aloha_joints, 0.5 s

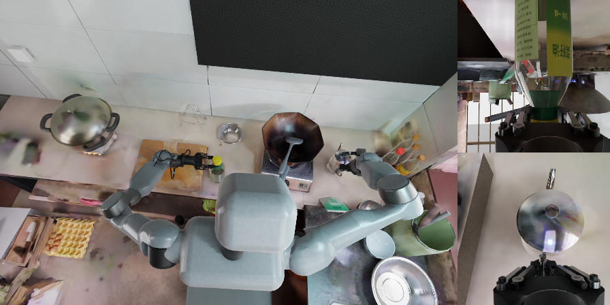R joints 63 29 -148 72 116 -25 -14, 500 -595 95, 32 0 -95, 0 -100 0, 11. L joints 23 -41 30 -69 127 21 -68, 471 95 172, 4 -98 -17, 100 4 0, 42. Camera -96 8 1368, 47 2 -88, 5 -100 0
[0.395, -0.714, 0.525, -1.200, 2.219, 0.374, -1.191, 0.47, 1.094, 0.513, -2.577, 1.257, 2.020, -0.439, -0.246, 0.12]

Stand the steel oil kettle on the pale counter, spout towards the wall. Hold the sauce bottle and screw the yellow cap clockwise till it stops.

[0.394, -0.711, 0.525, -1.200, 2.222, 0.372, -1.189, 0.00, 1.069, 0.514, -2.564, 1.250, 2.022, -0.419, -0.247, 0.00]
